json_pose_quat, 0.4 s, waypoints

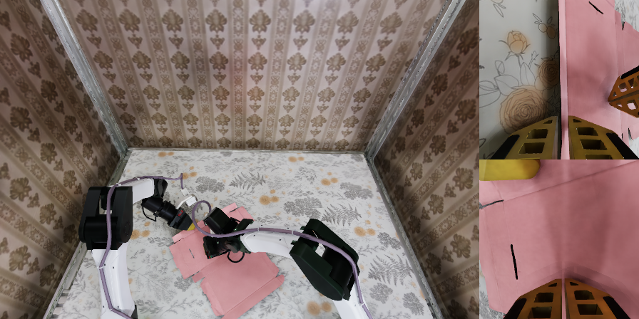R 268 120 17, 16 50 -85, 45 -81 -38, 0. L 346 193 25, -16 -72 -67, -63 -45 63, 4. Camera -81 7 856, 67 2 -74, 3 -100 0
{"right": {"position": [0.268, 0.120, 0.017], "rotation": [0.234, -0.941, -0.206, -0.135], "gripper": 0.000}, "left": {"position": [0.346, 0.193, 0.025], "rotation": [0.400, 0.848, -0.341, 0.069], "gripper": 0.004}}

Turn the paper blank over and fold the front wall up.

{"right": {"position": [0.268, 0.108, 0.004], "rotation": [0.211, -0.949, -0.200, -0.124]}, "left": {"position": [0.346, 0.193, 0.024], "rotation": [0.400, 0.848, -0.342, 0.068], "gripper": 0.000}}
